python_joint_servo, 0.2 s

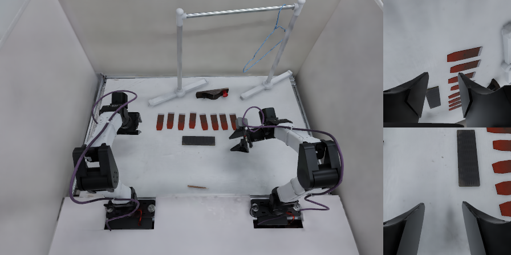R joints 7 89 49 -34 -65 -73, 261 -133 102, 0 91 -41, 100 0 -1, 55. L joints 3 89 65 -47 -1 -86, 345 295 112, 33 4 -94, 95 -2 33, 43. Camera -162 53 978, 50 -1 -87, -1 -100 0
right.servo_j([0.114, 1.552, 0.859, -0.600, -1.128, -1.274])
right.gripper.move(0.055)
left.servo_j([0.056, 1.554, 1.141, -0.813, -0.026, -1.494])
left.gripper.move(0.043)

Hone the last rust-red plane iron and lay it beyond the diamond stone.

right.gripper.move(0.056)
left.servo_j([0.093, 1.508, 1.179, -0.865, 0.006, -1.438])
left.gripper.move(0.044)
